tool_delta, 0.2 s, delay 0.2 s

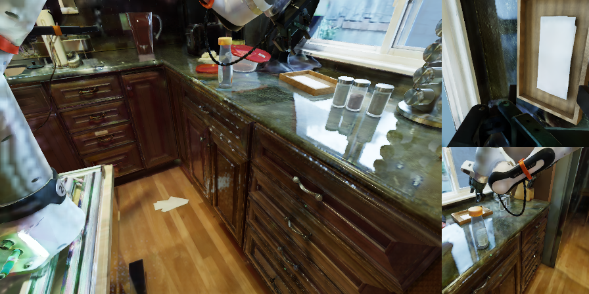R 294 137 883, 64 74 22, -70 68 -24, 70. Camera 293, -1 55 83, 100 2 0

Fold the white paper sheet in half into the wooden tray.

done
